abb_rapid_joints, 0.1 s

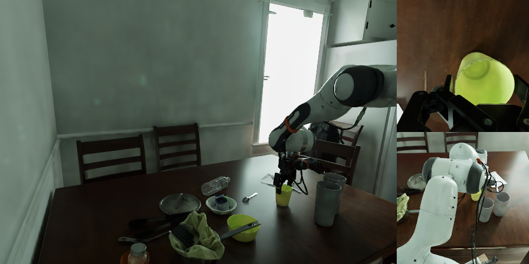R joints -44 46 -1 -91 3 136 -32, 490 -484 66, -1 2 -100, 25 97 2, 86. Camera 202 573 563, 59 -78 -21, -79 -61 3
MoveAbsJ [-44.2,46.1,-0.6,-91.0,3.4,136.5,-32.0], vmax, fine, tool0;
g_MoveTo 86.3;

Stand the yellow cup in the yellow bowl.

MoveAbsJ [-43.7,46.5,-0.9,-90.8,3.4,137.7,-30.8], vmax, fine, tool0;
g_MoveTo 45.2;
